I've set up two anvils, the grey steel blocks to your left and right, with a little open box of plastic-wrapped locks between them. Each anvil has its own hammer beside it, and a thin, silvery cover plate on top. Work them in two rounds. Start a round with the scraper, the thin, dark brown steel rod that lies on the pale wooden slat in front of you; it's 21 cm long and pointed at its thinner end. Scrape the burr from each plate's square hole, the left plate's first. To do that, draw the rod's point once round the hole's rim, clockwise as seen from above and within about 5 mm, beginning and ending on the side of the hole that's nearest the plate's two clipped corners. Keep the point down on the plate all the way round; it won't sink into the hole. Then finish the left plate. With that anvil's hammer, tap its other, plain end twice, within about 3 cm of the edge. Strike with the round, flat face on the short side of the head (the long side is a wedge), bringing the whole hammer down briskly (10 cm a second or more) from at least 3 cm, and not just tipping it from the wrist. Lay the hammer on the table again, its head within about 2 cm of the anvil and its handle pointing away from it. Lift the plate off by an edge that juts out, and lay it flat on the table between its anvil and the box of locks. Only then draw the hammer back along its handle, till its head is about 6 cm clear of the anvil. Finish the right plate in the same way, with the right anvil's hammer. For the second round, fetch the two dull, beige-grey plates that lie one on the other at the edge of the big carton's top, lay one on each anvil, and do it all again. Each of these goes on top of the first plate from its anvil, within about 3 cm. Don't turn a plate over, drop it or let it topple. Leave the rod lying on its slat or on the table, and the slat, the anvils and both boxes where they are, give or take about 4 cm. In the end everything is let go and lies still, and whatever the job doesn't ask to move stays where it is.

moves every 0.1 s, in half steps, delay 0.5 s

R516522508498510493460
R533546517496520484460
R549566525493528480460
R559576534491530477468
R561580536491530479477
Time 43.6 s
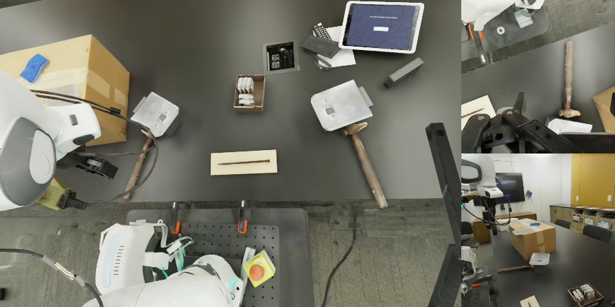C570 R391630285476597495408479533087e447532182

R562578539488530482486
R560578538487530484495
R560578538486530488500
R559578536485528492500
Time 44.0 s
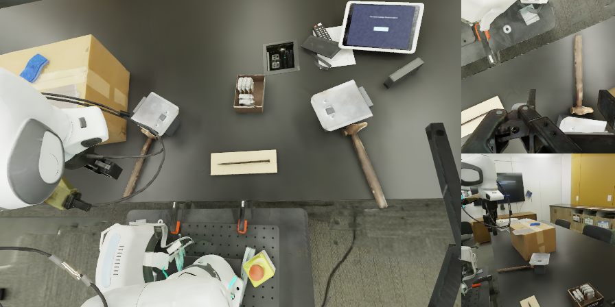C570 R398638287483598494411487544054e444530186

R559578534485528494500
R560578532484528496500
R559578534484528498500
R559578534484528500500
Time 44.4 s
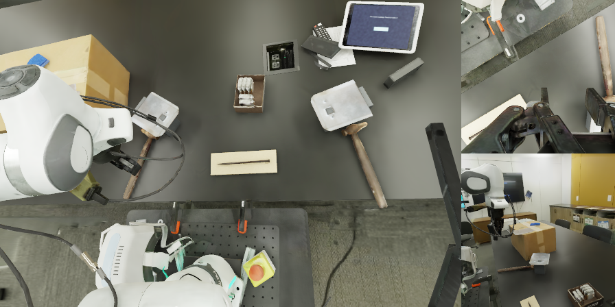C570 R406647291488599491417495555044e440527194

R559578536483528502500
R558578538483528504500
R558578540484528506500
R558578540484528506500
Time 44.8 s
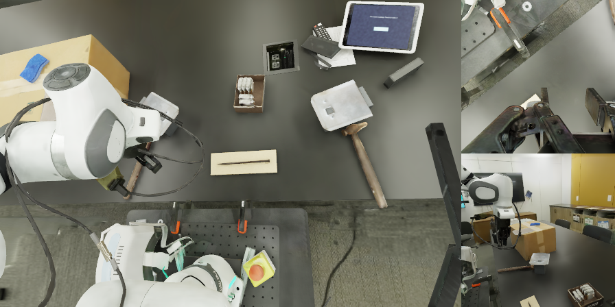C570 R415658294488598485425500566044e439525208

R558580538484528506500
R560580538486526507500
R561580536488526507500
R563580537488524507500
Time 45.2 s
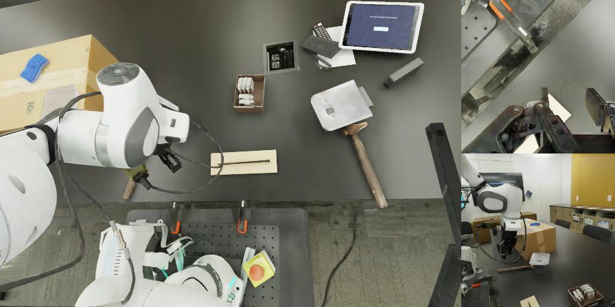C570 R424668297483596480434504575044e441524223

R563580535489524510500
R563582537491524512500
R563582537493524513500
R563582537492526515500
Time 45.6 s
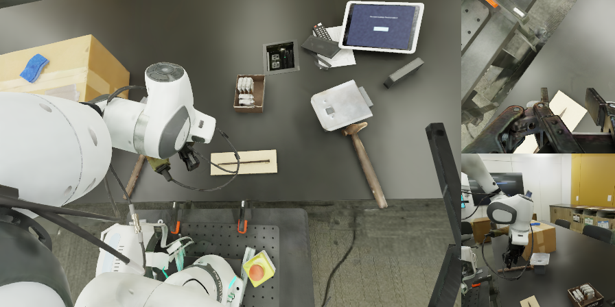C570 R434680301476594476447508585044e447528241

R561582534494526515500
R561582534496526516500
R561582534497526518500
R562584532499528520500
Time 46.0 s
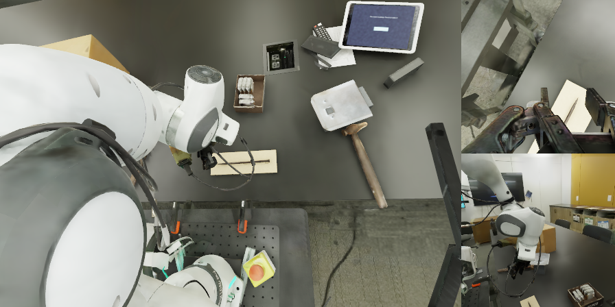C570 R443690303469591474458511590044e454533254

R562584532500530523500
R545562526501522519500
R541556525503520519500
R533548523505518522500
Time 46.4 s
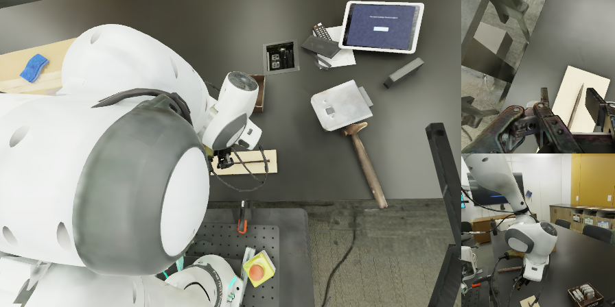C570 R453700306459588477470511595044e463541264

R529542524507518522500
R522530520505514520500
R518526519506514518500
R512520519508514518500
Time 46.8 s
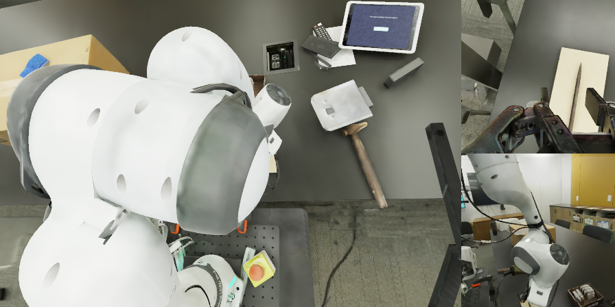C570 R461710308449585483482509598044e473549270

R509518521508512518500
R508516518508510517500
R508514517506510516500
R508512517507510514500
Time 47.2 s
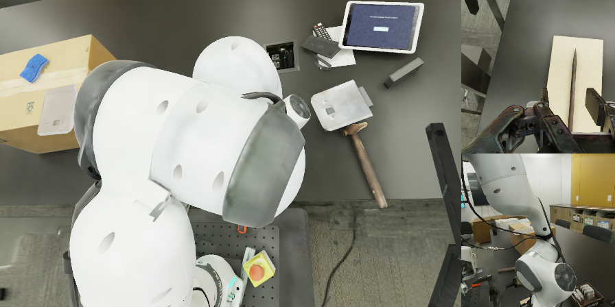C570 R465715309443582488489506599044e479555272

R508512517507510514500
R506510516507508514500
R502506515505506512500
R498502514504504509500
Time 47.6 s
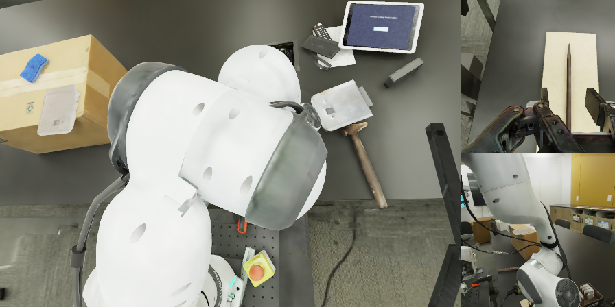C570 R467718310439579493494503600044e484558272

R497498514504502507500
R495496513504502507500
R495496511504502507500
R498496508503502505500
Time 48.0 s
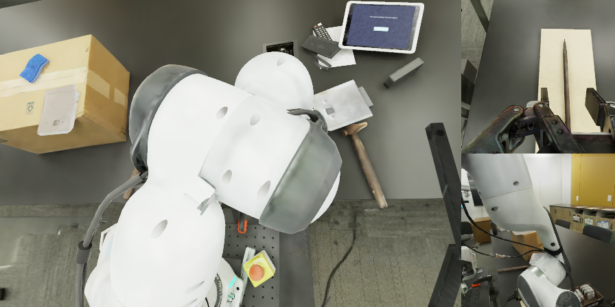C570 R469720311436576497498502600044e487561272

hold
hold
hold
hold
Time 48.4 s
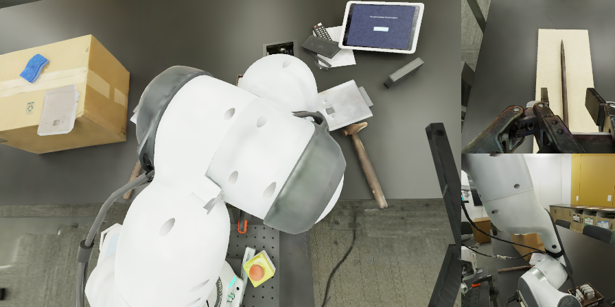C570 R468719312434575498498501600044e488562272

hold
hold
hold
hold
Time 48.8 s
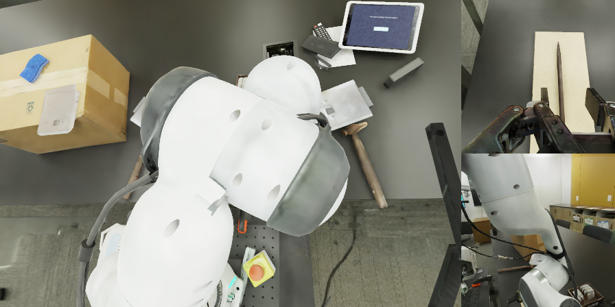C570 R468719312433574499499500600044e490563272

R500522500498500514500
R498542501499500527500
R501544502500500525500
R508556500498500522500
R509556498499498518500
R506546500499496512500
R507540498498494508500
R507534496497494503500
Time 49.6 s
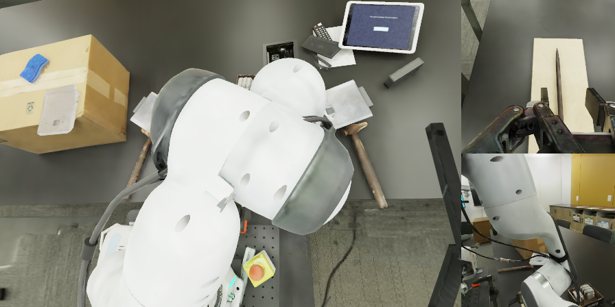C570 R467721313427568500499500600044e492567273

R508528494498494501500
R508526492498494500500
R507524489498494500500
R507520489498494500500
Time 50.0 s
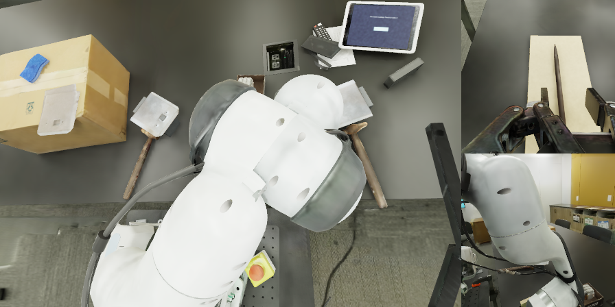C570 R467729314421562501501499600044e497577274

R507520487496494499500
R509518488497494497500
R509514488497494497500
R509510488497494497500
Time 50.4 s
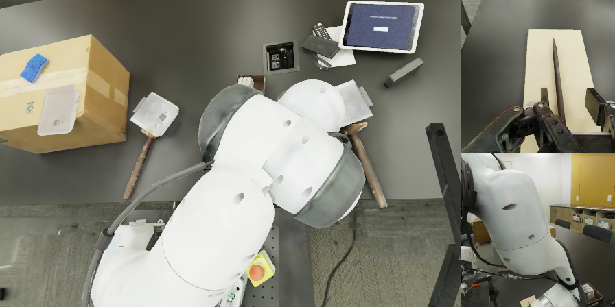C570 R467732314421561502501499600044e499581275

R509508488497494497500
R507508487497494497500
R507506487497494497500
R505506489
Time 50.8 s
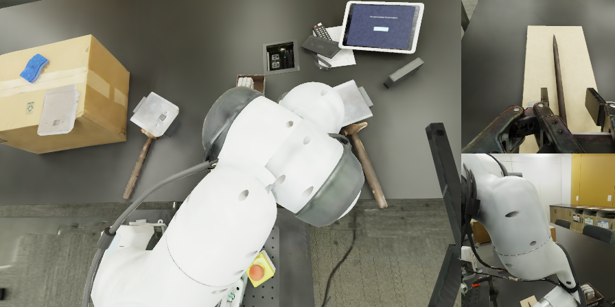C570 R467733314420561502501499600044e499582275

R504504493
R501502496
hold
hold
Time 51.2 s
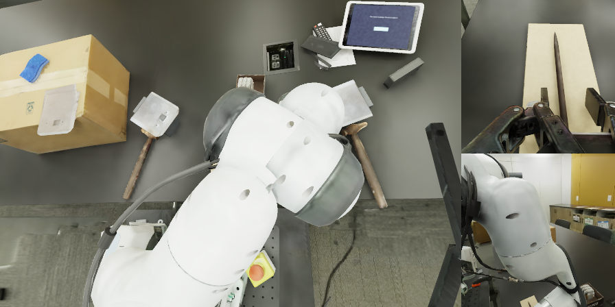C570 R467734314421561500500499600044e499583275

hold
hold
hold
hold
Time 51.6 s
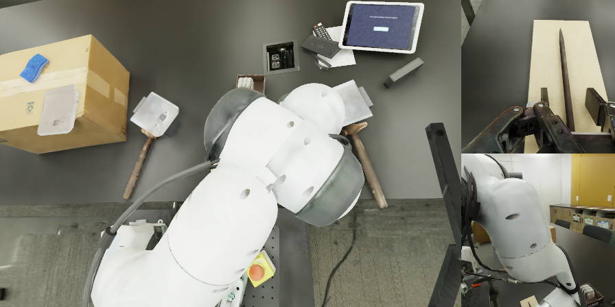C570 R468734313421561499498499600044e499583276

hold
hold
hold
hold
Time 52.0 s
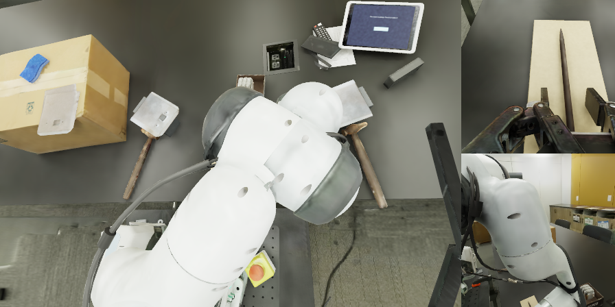C570 R468735313421562499498500600044e499583276

R500498500500500500460
R500498500500500500460
R500498500500500500460
R500498500500500500468
R500498500500500500477
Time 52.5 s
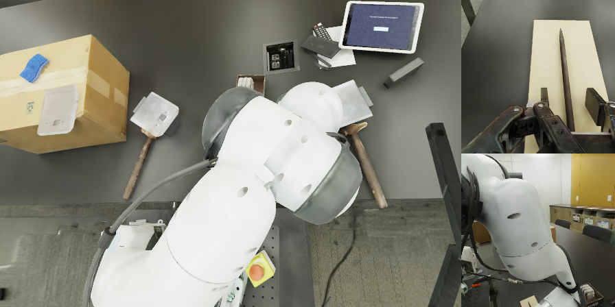C570 R468735313421562499498500600044e499583276

R500498500500500500487
R500498500500500500491
R500498500502500500491
R500498500502500500491
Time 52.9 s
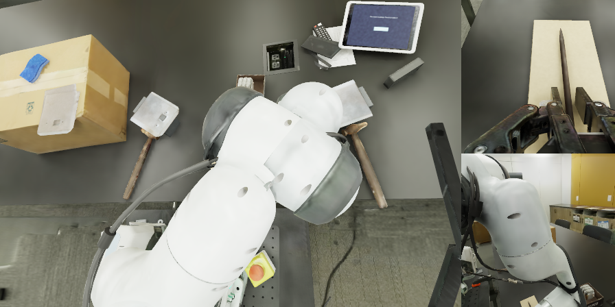C570 R468735313421562498498500600012e499583276

hold
hold
hold
hold
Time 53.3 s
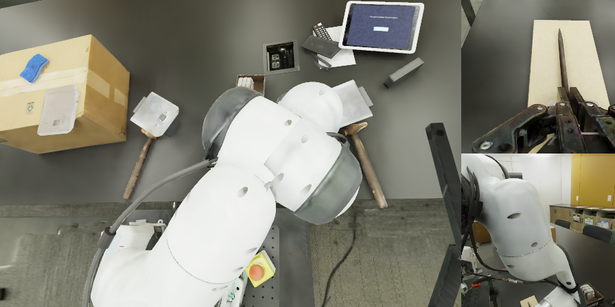C570 R468734313421561498498500600010e498581275

R500470500
R500442500
R498414501500498498491
R496396501
R479394509499496496491
R461400517499494496491
R443416529497492495491
R433432535497492495491
R427444541495492495491
R428452546497492497491
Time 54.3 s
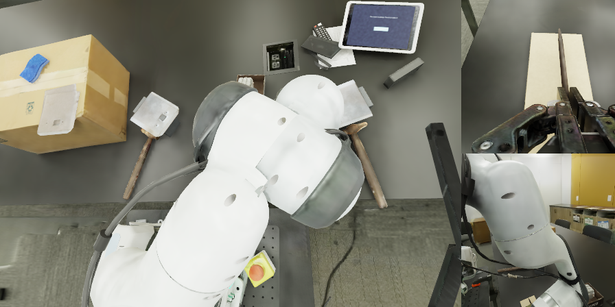C570 R468722316421561499497498600010e495573274

R432456549497494497491
R435458553497494495491
R438458558497496495491
R438458565498496493491
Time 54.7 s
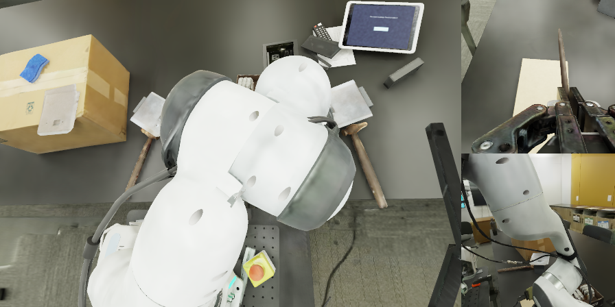C570 R460713321422562495493498600010e490566274

R438460567498496493491
R438462567498494491491
R439464567498494491491
R439464567499494489491
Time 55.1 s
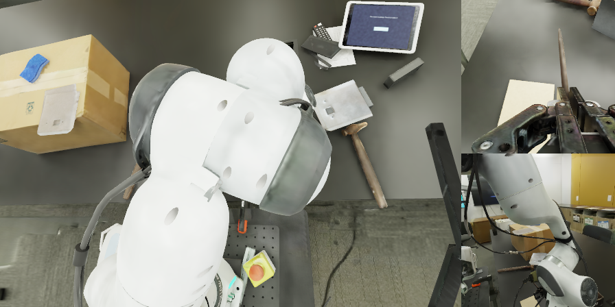C570 R449706330423563491488499599010e483563276

R439464567499496487491
R439464567501496488491
R441466568502496486491
R443468568502496484491
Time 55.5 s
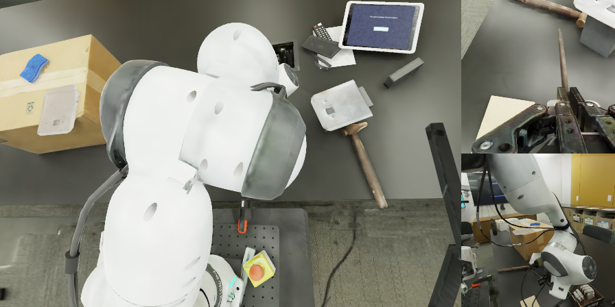C570 R440701340426566488484500599010e477561278

R443470570504496483491
R445472571505496481491
R459482554504498484491
R464490551506496483491
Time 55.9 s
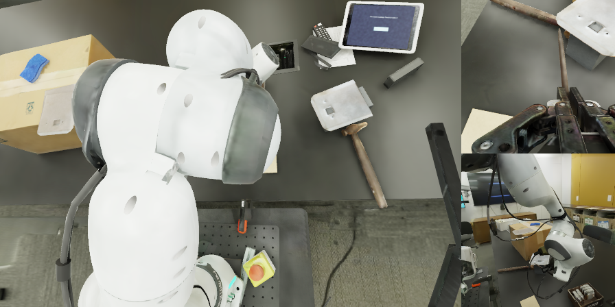C570 R431696348429569486481500598010e471560280

R471498548506494483491
R475504547506494483491
R482518539505498487491
R491530529502500490491
